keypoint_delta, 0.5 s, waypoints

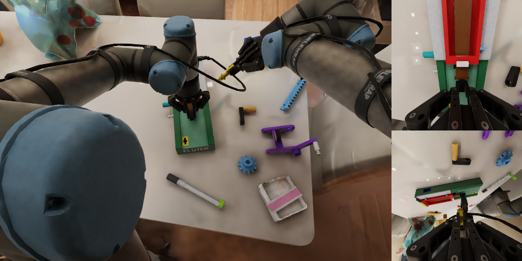R 66 552 488, -76 64 -16, 5 -18 -98, 11. L -73 692 428, 1 99 -15, 99 1 11, 17. Camera 758, -7 88 46, 100 8 0

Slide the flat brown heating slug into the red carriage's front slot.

R500500500501498490500502510 L498501516484500499517500502
